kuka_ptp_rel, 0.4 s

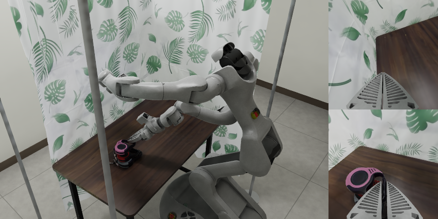R joints -59 25 -54 -103 8 -62 -47, 417 268 120, 70 26 -66, 36 -93 1, 11. L joints -50 48 116 -82 -46 0 -46, 628 67 225, 20 -61 -76, -95 8 -31, 0. Camera -562 1275 1283, 49 -66 -56, -81 -59 0

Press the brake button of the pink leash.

R: PTP_REL {A1 -0.53, A2 -1.94, A3 0.19, A4 -0.35, A5 -0.11, A6 1.61, A7 1.07}
R: GRIP(0.0)
